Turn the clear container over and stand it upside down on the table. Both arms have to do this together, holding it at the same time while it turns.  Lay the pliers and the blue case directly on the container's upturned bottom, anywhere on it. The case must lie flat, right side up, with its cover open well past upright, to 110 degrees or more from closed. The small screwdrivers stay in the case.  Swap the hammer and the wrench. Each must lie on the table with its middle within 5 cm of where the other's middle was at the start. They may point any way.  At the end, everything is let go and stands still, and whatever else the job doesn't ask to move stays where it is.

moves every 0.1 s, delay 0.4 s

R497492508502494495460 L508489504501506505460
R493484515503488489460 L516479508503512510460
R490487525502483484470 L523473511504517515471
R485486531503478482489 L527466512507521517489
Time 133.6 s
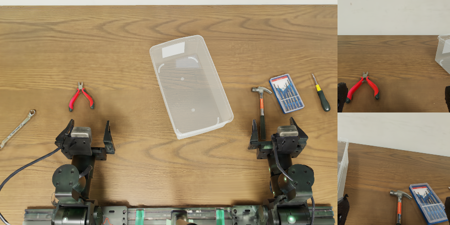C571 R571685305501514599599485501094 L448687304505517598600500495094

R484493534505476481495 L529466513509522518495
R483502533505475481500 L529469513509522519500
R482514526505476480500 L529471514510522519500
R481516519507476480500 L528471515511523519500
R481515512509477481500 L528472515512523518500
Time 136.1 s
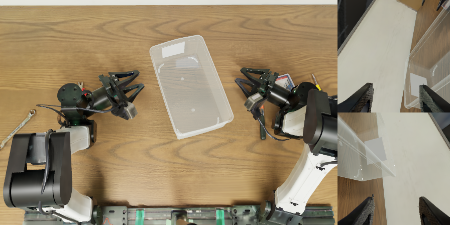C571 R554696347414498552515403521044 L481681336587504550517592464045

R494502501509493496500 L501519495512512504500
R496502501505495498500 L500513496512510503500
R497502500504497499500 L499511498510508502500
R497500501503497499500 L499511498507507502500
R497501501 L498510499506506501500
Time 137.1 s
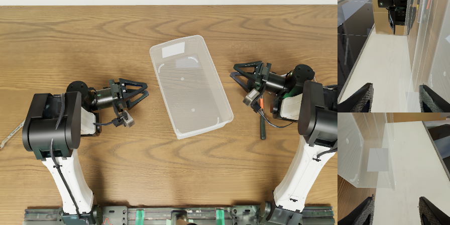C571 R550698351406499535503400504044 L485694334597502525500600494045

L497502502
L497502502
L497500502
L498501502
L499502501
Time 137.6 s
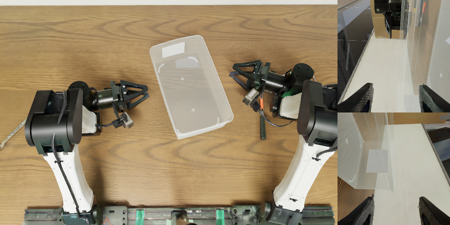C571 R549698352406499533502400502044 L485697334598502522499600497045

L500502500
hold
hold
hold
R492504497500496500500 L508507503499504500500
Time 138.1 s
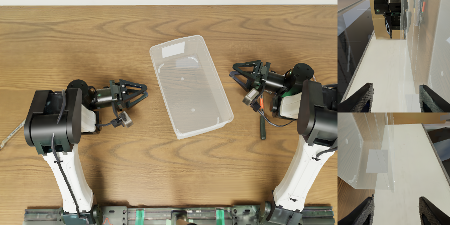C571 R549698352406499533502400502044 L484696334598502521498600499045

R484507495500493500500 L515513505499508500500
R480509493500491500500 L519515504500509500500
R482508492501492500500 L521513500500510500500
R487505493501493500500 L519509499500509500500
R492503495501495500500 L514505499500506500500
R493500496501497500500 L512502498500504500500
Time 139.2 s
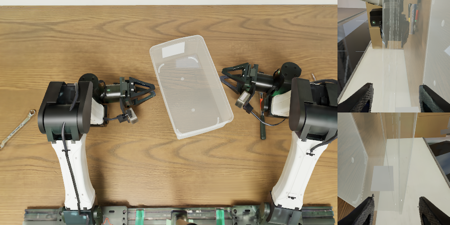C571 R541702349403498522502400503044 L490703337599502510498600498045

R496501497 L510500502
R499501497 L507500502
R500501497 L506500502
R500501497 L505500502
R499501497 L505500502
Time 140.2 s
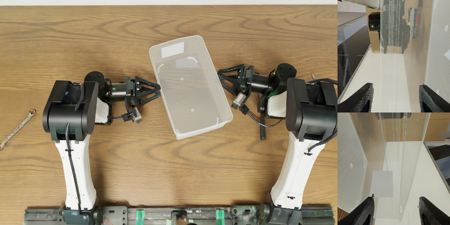C571 R538702348402498521502400502044 L495703337600502507498600498045

R499497499
R499497499
R499497499
R500498499
R499497499
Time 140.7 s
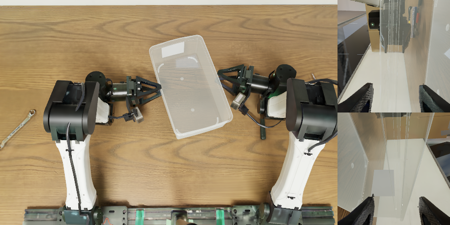C571 R538702348403498523502400503044 L495703338600502508498600498045

R499497499
R499498499
R500498499
R500498499
R499498499
R500498499
R500498499501499500460 L501500499500500500460
R499498499500499500460 L501500499500500500460
R498500498500499500477 L501500499500500500478
R495508496497498500494 L500510496495500500495
R496508496497498500494 L500509496496500500495
R496507496498498500494 L500510496496499500495
R496506496 L500510496496500500495
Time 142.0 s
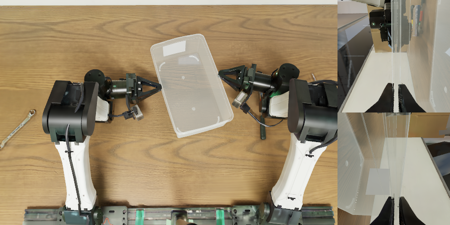C571 R539700349403498524502400500006 L495700339600502508498600502006

R496506496 L500510496496500500495
R496507496 L500510496496500500495
R496507496498498500494 L500510496496500500495
R495507496498498500494 L500510496496500500495
R496507496 L500510496497500500495
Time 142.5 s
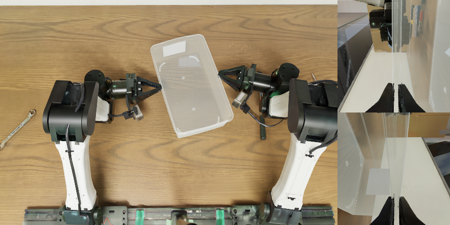C571 R539700349403498524502400500006 L495700339600501508498600501006

R496506496 L500510496497500500495
R496506496 L500510496497500500495
R496506496 L500510496496500501495
R496506496 L500510496497500501495
R496506496 L500508496
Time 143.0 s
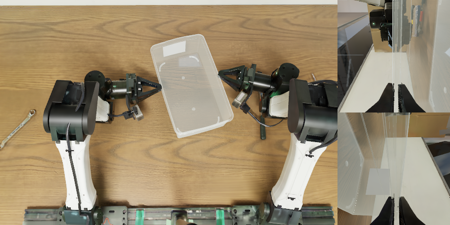C571 R539700349403498524502400500006 L495700339600501508499600501006

R495506496 L500509496
R495506496 L500509496
R496491498498498501494 L501492498
R497477499498498501494 L502476501
R497468499494498501494 L502466500495499500496
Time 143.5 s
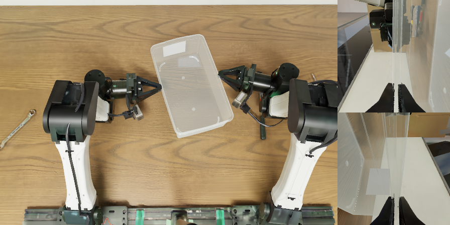C571 R539700349403498524502400500006 L495700339600502508498600500006

R497461498492497501494 L502457500493499500496
R496459497489497501494 L501454499489499501496
R496463496485497502494 L501455498485499501496
R495464497486496502494 L500455499486499501496
R495464498486496502494 L500455501486499501496
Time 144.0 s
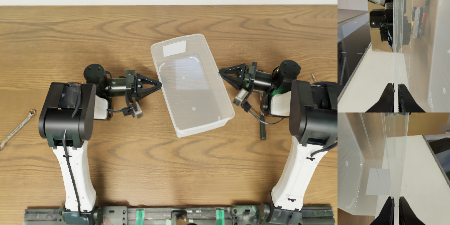C571 R539697350403499525503400508006 L495696339600503507498600492006

R494465499486495503494 L499455502486499501496
R493465499487495503494 L498455502487499500496
R492468498486495503494 L498458502487499500496
R490470496485495504494 L496460501484499500496
R489472496485495504494 L495461501485499500496
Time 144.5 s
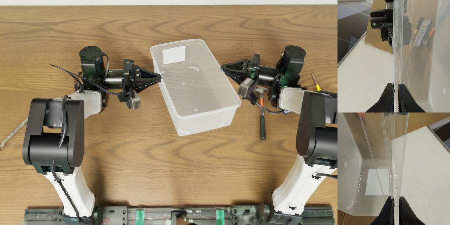C571 R539689348403504524506409541006 L495684339600507506496591460006

R488473495484494504494 L494463502485499500496
R487475495484494504494 L493466502485498499496
R487475496487495505494 L493468502486498499496
R486479494485495506494 L492471502484498499496
R486482492480495506494 L492472502482498499496
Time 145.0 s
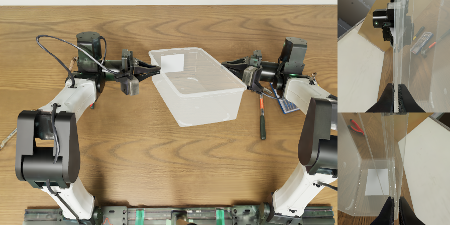C571 R539684347403508522509427568006 L495675340599510505496574433006

R486484491479494506494 L492477501481498498496
R486485493481495505494 L492480502481498497496
R486490494482495506494 L491486503481498497495
R485496493479495506494 L490491503479498497495
R485498494477495506494 L490494504478498497495
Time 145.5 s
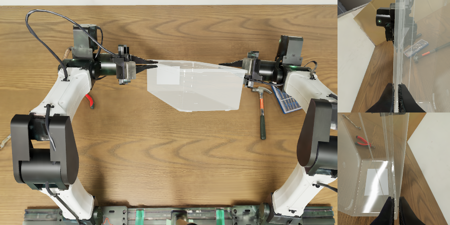C571 R536683345402511518511451587006 L493671340599513506498550414006

R486500495477496506494 L490498505477498497495
R486499495477496507494 L491496506477497497495
R486495495475496507494 L491493506477497496495
R486494494474496506494 L491494505475497496495
R486494496474497506494 L490495505475497496495
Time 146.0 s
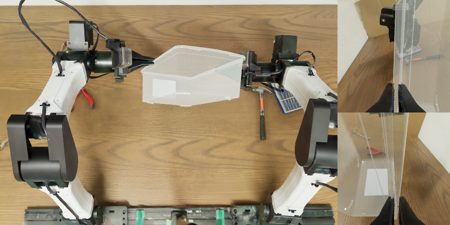C571 R533684342402514514511480597006 L490670341599514506502524403006

R487496497476497506494 L490498505476497496495
R487498496474498506494 L491501505476496496495
R488499497475498505494 L491504505476496496495
R488500496473498505494 L491505505474496496495
R489502497472498504494 L491508505474496496495
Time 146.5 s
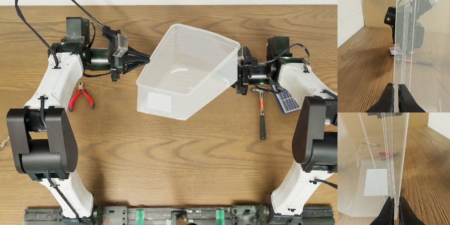C571 R530685338402516509511513599006 L487670342599515506507492401006

R489503499474499504494 L491509505475496496495
R490503501475499503494 L492511505476496496495
R490505499473499503494 L492513505476496496495
R491509500474500502494 L493517504475496496495
R491510502475500502494 L492519504475496497495
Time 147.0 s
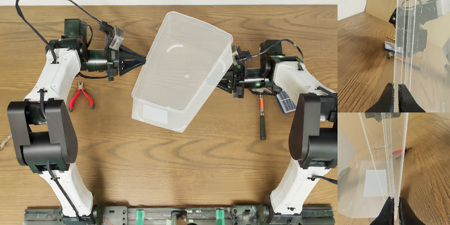C571 R527687335401517503511546588006 L485674342599515507512460409006

R492512501473500501494 L493520503475496497495
R492515501473500501494 L494524502474496497495
R493517503474500500494 L494526502475496497495
R493518504474501499494 L494526502475497497495
R494520505475501499494 L495528501475497497495
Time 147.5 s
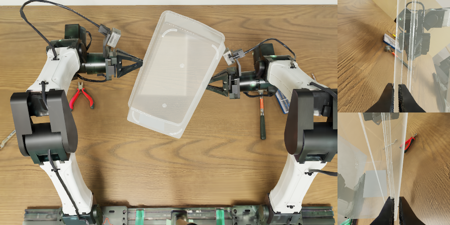C571 R525691332402518498511573568006 L482682343599516507516433427006

R495522504474501498494 L496530502477497497495
R496523505475501498494 L497531501476497497495
R496522506476500497494 L497529501477497497495
R496517507483500498494 L498519501484498498495
R497516507487500498494 L498514501487498498495
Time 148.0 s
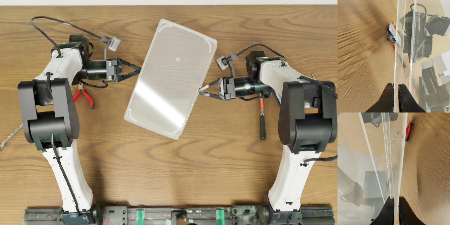C571 R523698330402518492514592538006 L480694344598517506518413454006

R498514507489500498494 L499511501489498498495
R498515507489500498494 L499512501489498498495
R498515506490500498494 L499511501490499498495
R498513506492500498494 L500509501492499498495
R498512506493500498494 L500506501494499498495
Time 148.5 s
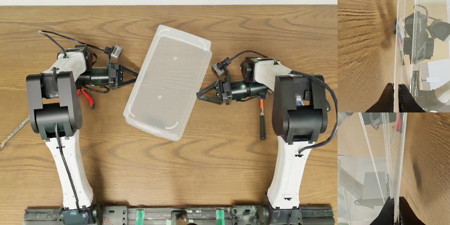C571 R522704329402518488516598512006 L479705343598517504517404479006

R498511506494499498494 L500505501495499498495
R498512506494499498494 L500505501495499498495
R498513505495499498494 L500506500495499498495
R498512504496499498494 L500504500496499498495
R499509505497499498494 L500501500498499498495
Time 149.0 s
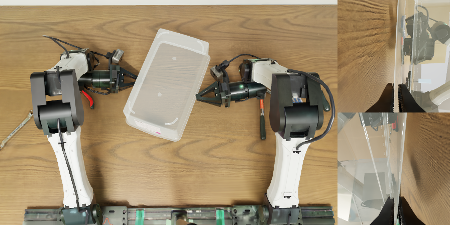C571 R522707329402517487518598499006 L479710343598517503517402491006

R498508505 L500498501
R499507505 L500496501
R499508505 L500496501
R499508504 L500496501
R499508504 L500497500
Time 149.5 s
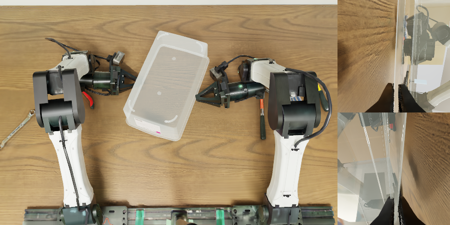C571 R522709330403517486519598493006 L479713343599517502517401497006

R499508504 L500497500
R499508504 L500497500
R499508504 L500496500500499498519
R499508504 L500496500500499498519
R499508505 L501495501500499498514
R499507505 L503492502500499495500
R499506504 L503491501500499495500
R499505504 L503491502501498495500
R499505504 L498488504502496497500
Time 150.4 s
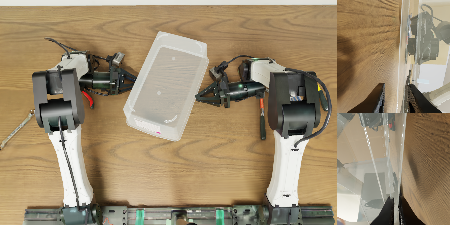C571 R522709330403518485519598492006 L478715343598520501520402497023

R499505503 L492486504502495499500
R499502502 L483475505501491505500
R499499502 L473464510504488511500
R500499503 L467456511502486516500
R502500503 L464458510501484519500
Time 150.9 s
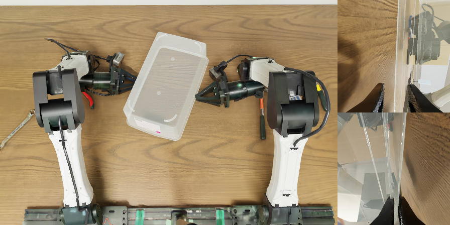C571 R522711330403519484521597491006 L478716343598520502520402497024

R504502504501502500494 L458474506500484523528
R505504503500502497494 L455487501498484525528
R504508501497502493494 L453498497499487527514
R504512497493502489494 L452504494499488528500
R504513494491502486494 L451506492501489529500
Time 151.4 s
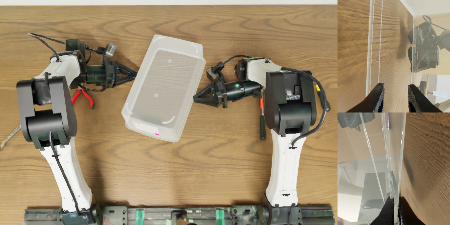C571 R520711330403520483521597492006 L473706346593535513536407492031

R505510495491502485494 L450505491501490530500
R505512495493500482494 L449504490502490530500
R506519493492500479494 L448504491502490530500
R507519492493499480494 L447504489502490530500
R508519491493499481494 L446504491503491531500
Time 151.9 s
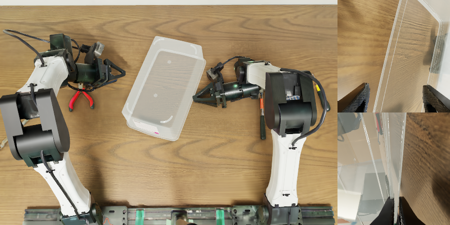C571 R520716332404524485526596492006 L462706345575562522564423499052

R509519490494499483494 L445503491503491531500
R509519491495499483494 L444502491503491532500
R509519491495499483494 L444502490503491532500
R509519491495499483494 L444501490503491532500
R509519491496499484519 L445500489503491532500
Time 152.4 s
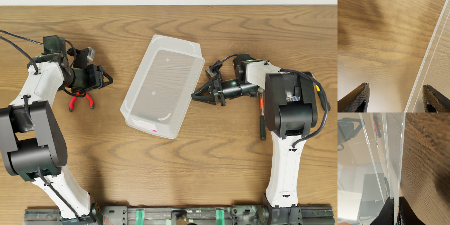C571 R519715333405527485529595489006 L449710341548584525586449505052

R509520491497499486519 L446499488503490532500
R514511493499503490514 L456496490502492524500
R516498495500506496500 L468493492502494515500
R522484494499513499500 L478491496502496509500
R528472497499520501500 L482491497503496506500
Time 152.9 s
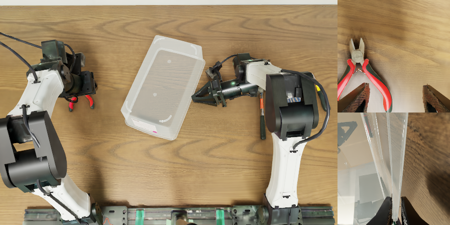C571 R520718331408535483538592486017 L435713338514595529598482511052

R523471501499517503500 L484490498503497505500
R520463504500516503500 L485490498503497504500
R519463503501516503500 L488491499503498503500
R526468502502514497512 L491495499502498502500
R530473504503510492512 L494499498
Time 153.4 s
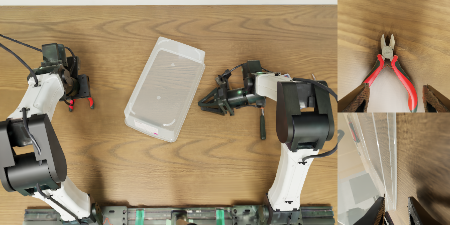C571 R527718327411545494545587480024 L429714336501596528599495514052

R532484506506503485506 L497501498
R534492507508498480500
R536493514513494477500
R537490519517492476500
R538489519517491476500
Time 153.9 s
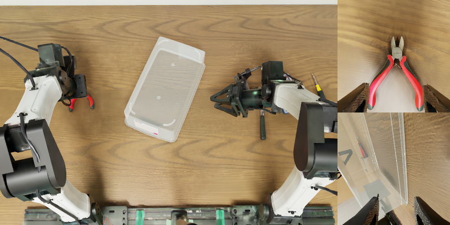C571 R536709326416553509548582468035 L427712335497595531599498515052

R539490517516491475500
R539491516515490475500
R540491516514490474500
R540490516513490474500
R541490515512491474500
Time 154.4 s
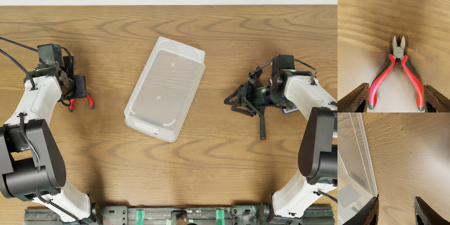C571 R548711325436577506572563470035 L426712335497595531599498516052

R541490515511491474500
R539489514510491476500
R529488514509492482500
R525487513508492485500
R521487513507493487500
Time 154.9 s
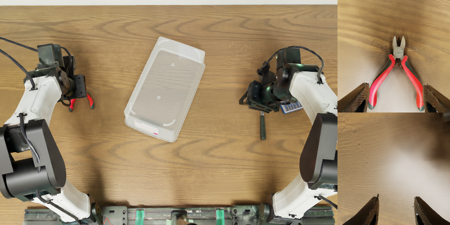C571 R562712326465594507592535481035 L426712335497595531599498516052

R519487513507493488500
R516486513507493490500
R512486513507493492500
R510486514507493494500
R509487514507493494500
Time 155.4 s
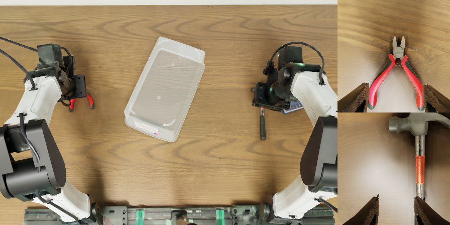C571 R572713326489599508598512486035 L426712335497595531599498516052

R509488514507493494500
R508488514507493495500
R504488512506494497500
R501489511506494499500
R499489511506494501500
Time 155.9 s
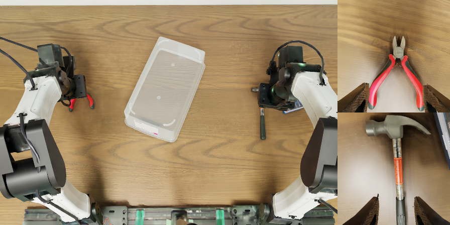C571 R578713326500600509599501488035 L426712335497595531599498516052

R498490510505494502500
R498491509505494502500
R497492509504495502500
R497493507503497502500
R497495506502498502500
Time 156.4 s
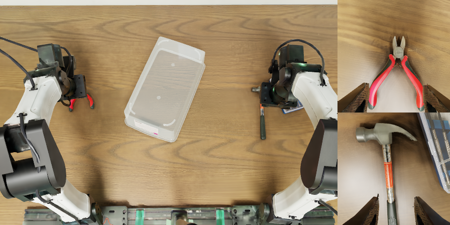C571 R580712327505599511599496489035 L426712335497595531599498516052

R498496505
R499497503
hold
hold
hold
